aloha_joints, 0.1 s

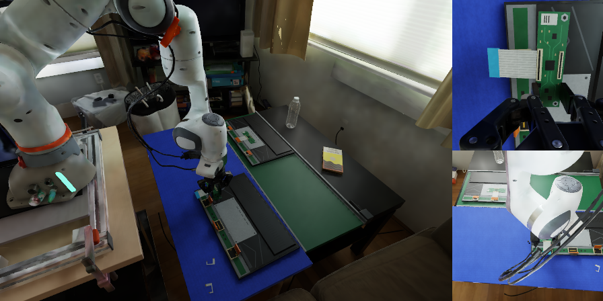R joints 0 57 -1 -125 43 181 46, 441 -71 106, -1 -2 -100, 100 0 -1, 32. Camera 236 -642 856, 30 69 -66, 92 -40 0
[0.006, 0.988, -0.011, -2.185, 0.755, 3.159, 0.802, 0.36]

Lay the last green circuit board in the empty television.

[-0.085, 0.988, -0.031, -2.130, 0.704, 3.112, 0.725, 0.00]
